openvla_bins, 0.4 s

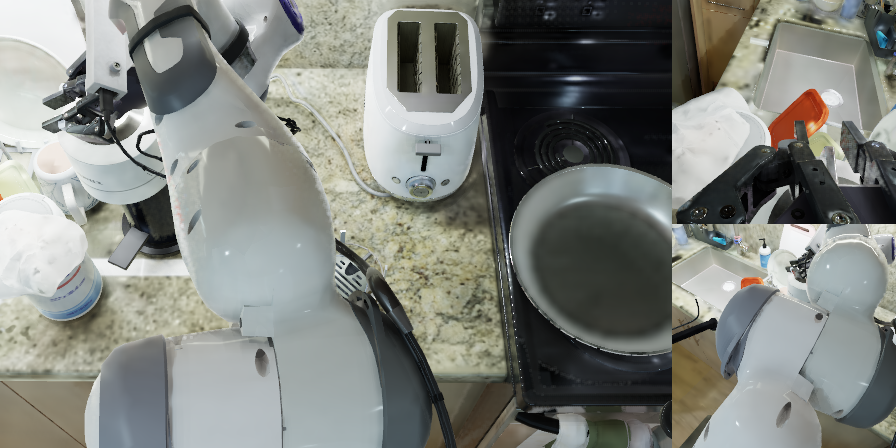R -352 -138 906, -88 28 37, -13 -92 37, 31. Camera 1047, 0 -50 -87

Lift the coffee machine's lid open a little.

125 131 132 128 127 127 92
